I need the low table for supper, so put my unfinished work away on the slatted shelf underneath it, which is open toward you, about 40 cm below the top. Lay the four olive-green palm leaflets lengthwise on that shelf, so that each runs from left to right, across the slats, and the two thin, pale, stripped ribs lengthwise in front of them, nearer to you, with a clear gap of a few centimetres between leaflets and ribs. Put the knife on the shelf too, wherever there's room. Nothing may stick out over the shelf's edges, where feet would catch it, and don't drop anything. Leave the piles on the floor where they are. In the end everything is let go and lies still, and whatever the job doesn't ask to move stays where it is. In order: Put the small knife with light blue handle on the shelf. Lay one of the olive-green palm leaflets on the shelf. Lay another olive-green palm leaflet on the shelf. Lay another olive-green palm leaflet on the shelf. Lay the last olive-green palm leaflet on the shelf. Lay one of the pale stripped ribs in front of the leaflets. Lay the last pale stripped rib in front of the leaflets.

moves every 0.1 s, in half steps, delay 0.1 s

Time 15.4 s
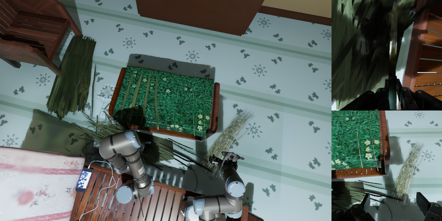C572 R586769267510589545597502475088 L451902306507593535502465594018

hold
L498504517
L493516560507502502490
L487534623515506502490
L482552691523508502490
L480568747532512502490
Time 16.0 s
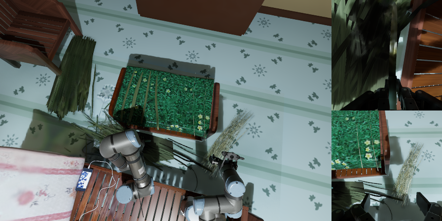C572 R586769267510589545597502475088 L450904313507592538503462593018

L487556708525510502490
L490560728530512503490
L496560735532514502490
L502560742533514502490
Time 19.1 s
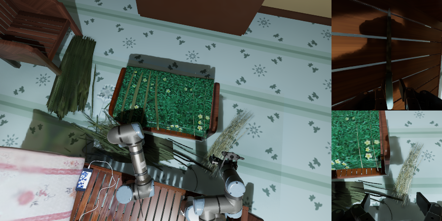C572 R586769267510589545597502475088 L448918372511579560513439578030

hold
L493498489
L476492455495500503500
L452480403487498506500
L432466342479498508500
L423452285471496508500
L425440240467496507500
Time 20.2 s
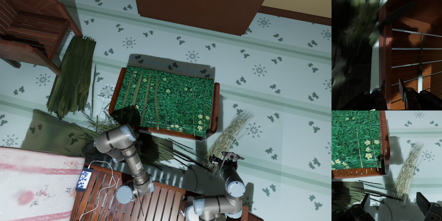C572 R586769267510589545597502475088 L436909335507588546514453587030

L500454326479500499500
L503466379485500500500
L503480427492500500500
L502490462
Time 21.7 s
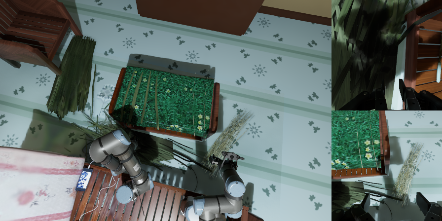C572 R586769267510589545597502475088 L435902310507593537514463592030

L469430533506502498500
L463410539508504498500
L457390540510504497500
L454372537510506499500
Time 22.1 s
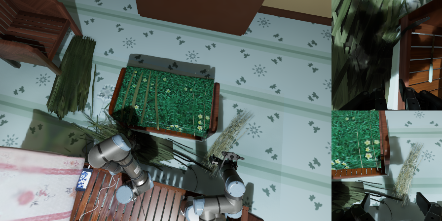C572 R586769267510589545597502475088 L432895313507592538514461591030

L453354533512506499500
L455342524512506499500
L460332513513506501500
L466328503515506500500
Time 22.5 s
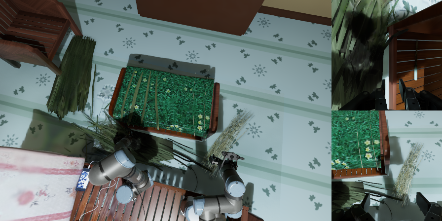C572 R586769267510589545597502475088 L426878317509590542516457589030

L475326490515506500500
L484330479515506500500
L492338471513504503500
L501350465513504503500
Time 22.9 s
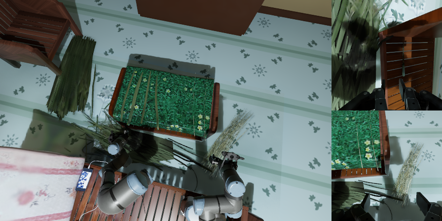C572 R586769267510589545597502475088 L423858317510588547518452586030

L508366461513504503500
L514382459511504503500
L517402462511504501500
L516422467509504502500
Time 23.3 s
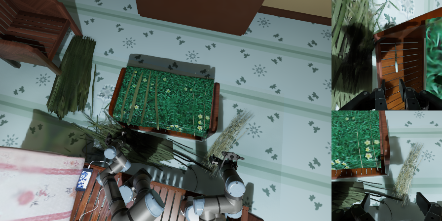C572 R586769267510589545597502475088 L423842312510585551520448583030

L512444476506502500500
L508464483
L504478491
L503488495
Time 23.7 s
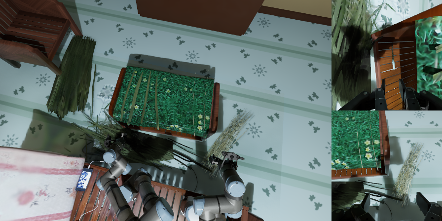C572 R586769267510589545597502475088 L425834309510584554521446581030

L502492499
L500496500
hold
hold
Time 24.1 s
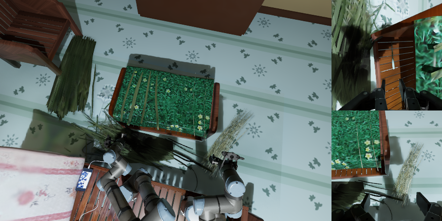C572 R586769267510589545597502475088 L425833309510584554521445581030

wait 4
L499498502499502502500
L492490510497506503500
L485478523496512507500
L475462540492522510500
L466448559490532515500
L458436577486540518500
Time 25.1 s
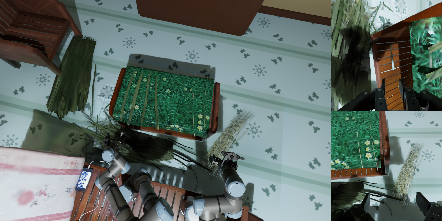C572 R586769267510589545597502475088 L424830311510585552526447581030

L451428598483550523500
L448424617480558526500
L447424636479566528500
L451426653477572531500
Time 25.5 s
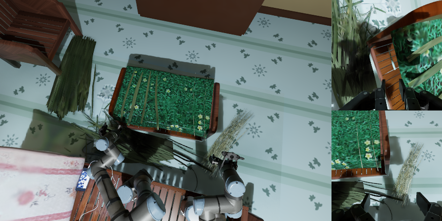C572 R586769267510589545597502475088 L418822322512589545546455577030

L456434669477578531500
L464442679477582531500
L475456689477586531500
L489468693475588529500
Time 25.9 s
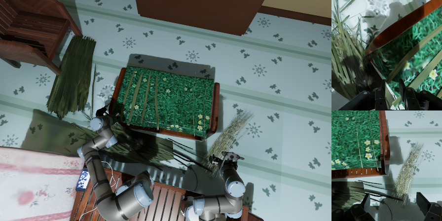C572 R586769267510589545597502475088 L412813341512594532573470561030

L503484694475588529500
L517498690476588527500
L529510681476586525500
L539522670477584523500
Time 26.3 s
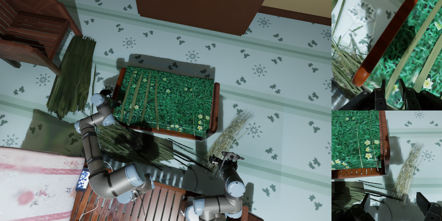C572 R586769267510589545597502475088 L411810364510598518593485533030

L547530653479580522500
L550536636480574520500
L551538617482566517500
L548536597483556515500
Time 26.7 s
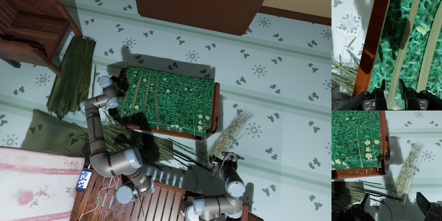C572 R586769267510589545597502475088 L416812383505600507600495501030

L543532576486544510500
L533526553489532507500
L523518533493520504500
L513512519497512503500
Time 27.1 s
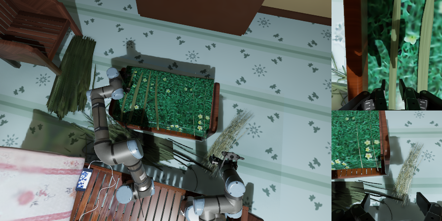C572 R586769267510589545597502475088 L421816393501600501598499481030

L508508508499506502500
L505506503
L502504501
L502504501
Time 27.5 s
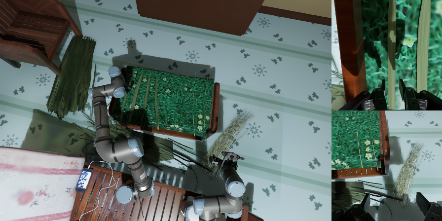C572 R586769267510589545597502475088 L422817395500600500597500478030

L502504499
L500504500
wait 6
L500506500
L500514500
L501520502
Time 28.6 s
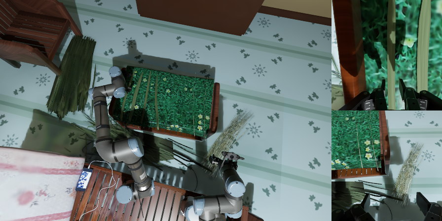C572 R586769267510589545597502475088 L423818395500600499597500477030

L501522502
L499524502
L501518502
L501518502
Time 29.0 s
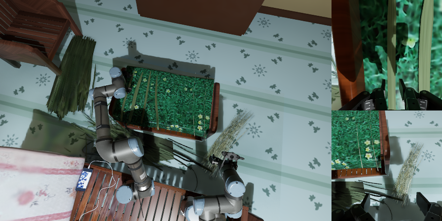C572 R586769267510589545597502475088 L423820395500600499597500477030

L501516502
L500516500
L500516500
L500514500
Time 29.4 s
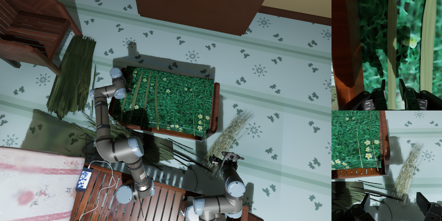C572 R586769267510589545597502475088 L422822395500600499597500477030

L500512500
L500512500
L501510502
L501510502
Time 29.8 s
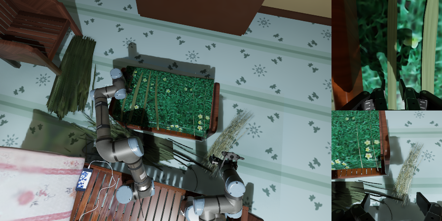C572 R586769267510589545597502475088 L423824395500600499597500477030

L501510502
L500510500
L500508500
L500508500
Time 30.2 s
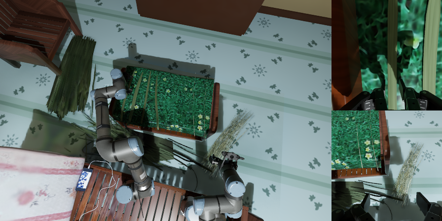C572 R586769267510589545597502475088 L422825395500600499597500477030

L500508500
L500508500
L500508500
L500508500
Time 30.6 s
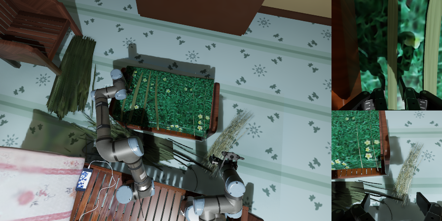C572 R586769267510589545597502475088 L422826395500600500597500477030

L500508500
L500508500
L500508500
L500508500
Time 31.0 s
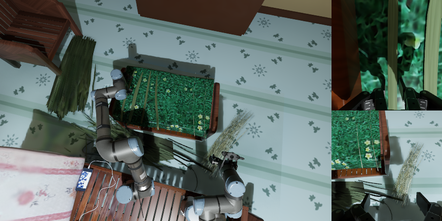C572 R586769267510589545597502475088 L422826395499600500597501477030

L500508500
L499508498
L499508498
L499508498
L499508498
L499508498
L499508498
L499508498
L499508498
L499508498
L499502498
L499498498
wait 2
L501498502498498499470
L501498504500498500470
L501498504500498500470
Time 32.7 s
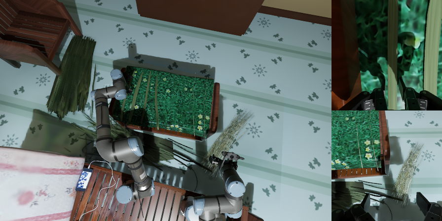C572 R586769267510589545597502475088 L422826395500600499597500478030

hold
L501500502500500500481
L501500502500500500482
L501500502500500500482
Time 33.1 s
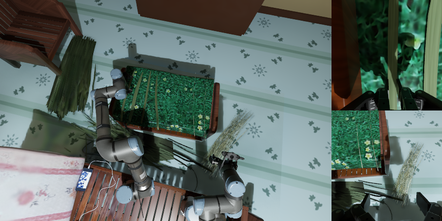C572 R586769267510589545597502475088 L422826396500600499598500478018

L500488500
L502476499
L501464498
L501454498
L501448498
L499450498
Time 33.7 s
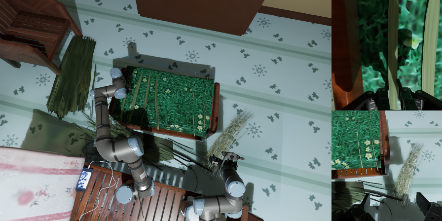C572 R586769267510589545597502475088 L422823396500600499598500478018

L499462498
L500474500
L500482500
L500488500
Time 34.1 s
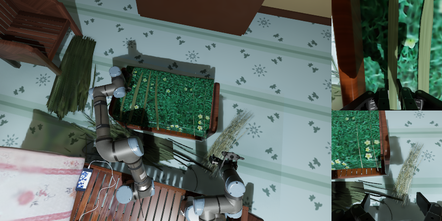C572 R586769267510589545597502475088 L422819395500600499598500478018

L500490500
L500492500
L500494500
L500494500
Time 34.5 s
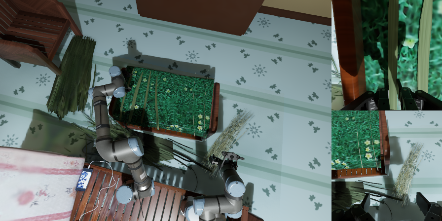C572 R586769267510589545597502475088 L422818395500600499598500478018

hold
hold
hold
hold
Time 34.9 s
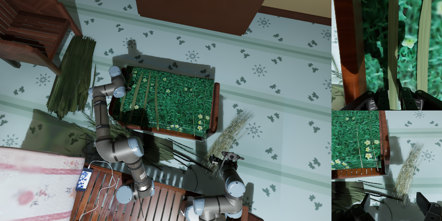C572 R586769267510589545597502475088 L422817395500600499598500478018

hold
L499500496
L499494488502494499490
L495484474505486497490
L495474456509476496490
L492462438513466493490
L493454417516456490490
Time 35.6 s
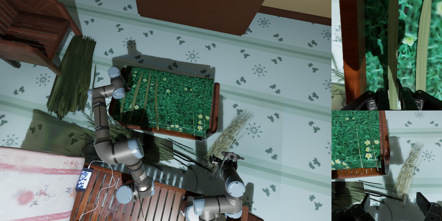C572 R586769267510589545597502475088 L422815393501600501599500483018

L495448396520448489490
L498448374521440486490
L503450354523434484490
L511458338524428481490
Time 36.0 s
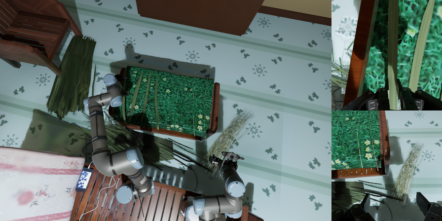C572 R586769267510589545597502475088 L421809381504599509600496503018

L520470323525424477490
L529484312526422474490
L537500304528420472490
L546518300527420470490
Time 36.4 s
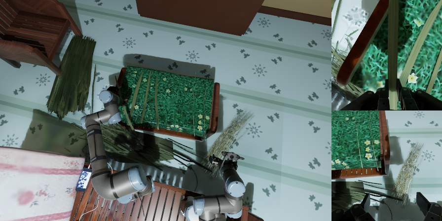C572 R586769267510589545597502475088 L423804361508597522594486532018

L555536299529422468490
L562554304527424468490
L568570312526428466490
L572584324524432467490
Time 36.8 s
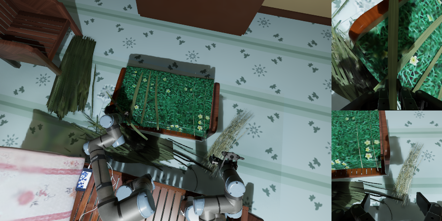C572 R586769267510589545597502475088 L429806337510593536576469558018

L571594339524436467490
L569600356523442469490
L566600373521448470490
L558596392518454473490
